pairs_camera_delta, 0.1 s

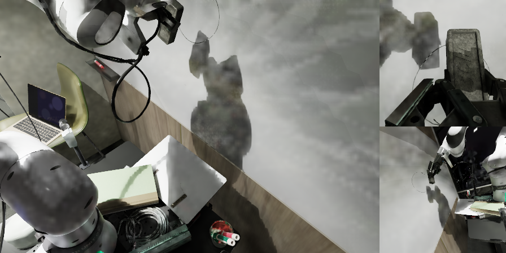R -59 -311 682, 33 -13 94, -70 -70 15, 49. Camera 757, 0 -72 -70

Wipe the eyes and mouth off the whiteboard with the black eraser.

position x=-21 y=+36 z=+21 rotation rx=-2.9 ry=-6.8 rz=-10.9 grip=-40
